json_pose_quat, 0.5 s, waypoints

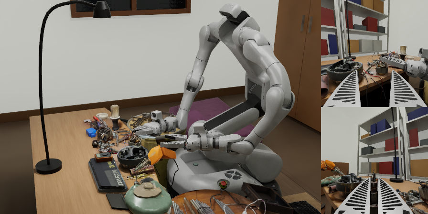R 546 8 86, 80 56 19, 58 -82 0, 18. L 434 147 84, 82 -57 -7, -57 -82 -1, 89. Camera 1014 1693 864, -32 -88 -34, -94 34 0
{"right": {"position": [0.546, 0.008, 0.086], "rotation": [0.234, -0.606, -0.190, -0.736], "gripper": 0.018}, "left": {"position": [0.434, 0.147, 0.084], "rotation": [0.201, 0.698, -0.221, 0.651], "gripper": 0.089}}

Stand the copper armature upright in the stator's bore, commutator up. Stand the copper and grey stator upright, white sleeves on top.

{"right": {"position": [0.547, 0.007, 0.087], "gripper": 0.007}, "left": {"rotation": [0.202, 0.698, -0.220, 0.651], "gripper": 0.090}}
